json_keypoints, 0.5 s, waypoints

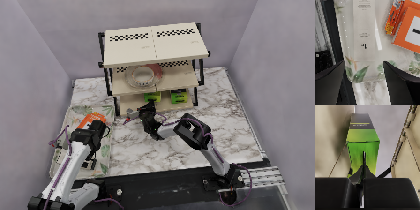R 458 14 101, 99 6 -14, 14 1 99, 0. L 158 361 152, 14 69 -71, 98 -20 0, 71. Camera -140 20 962, 55 -4 -83, -10 -99 -2
{"right": {"points": [339.6, 7.4, 118.4, 456.8, 14.0, 91.4, 459.7, 14.1, 111.3]}, "left": {"points": [141.1, 278.2, 237.4, 202.4, 352.0, 152.1, 113.1, 370.1, 152.3]}}

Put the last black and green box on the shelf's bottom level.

{"right": {"points": [338.5, 12.1, 82.1, 453.1, 33.3, 51.9, 456.5, 33.7, 71.6]}, "left": {"points": [141.0, 278.2, 237.4, 202.9, 352.0, 152.2, 112.5, 370.3, 152.3]}}
